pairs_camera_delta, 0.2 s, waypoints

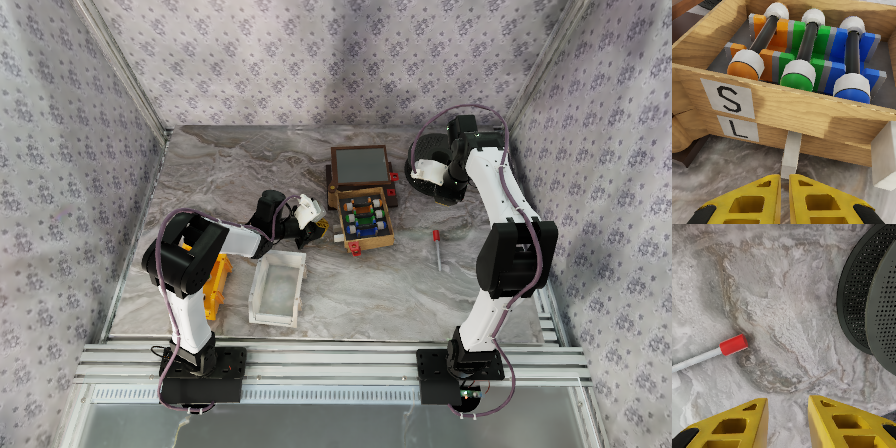R 277 -77 944, -1 30 95, 34 -89 29, 19. L -32 4 1014, 83 -6 55, 39 78 -49, 2. Camera 952, 0 -49 -87

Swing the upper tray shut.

R: position x=+4 y=+16 z=-4 rotation rx=-4.1 ry=+10.0 rz=+13.6 grip=+17 | L: position x=+5 y=-17 z=-5 rotation rx=+2.7 ry=-0.6 rz=-2.0
